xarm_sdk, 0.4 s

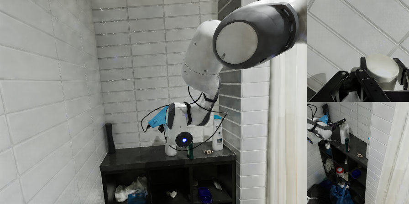R 834 -14 510, 94 -34 0, -27 -75 60, 44. Camera 79 439 738, 89 -44 -13, -45 -89 -7
arm.set_servo_cartesian([833.9, -13.9, 509.9, 89.8, -53.0, 70.5])
arm.set_gripper_position(426)

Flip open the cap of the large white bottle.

arm.set_servo_cartesian([840.8, -9.3, 507.5, 91.1, -39.2, 68.7])
arm.set_gripper_position(39)
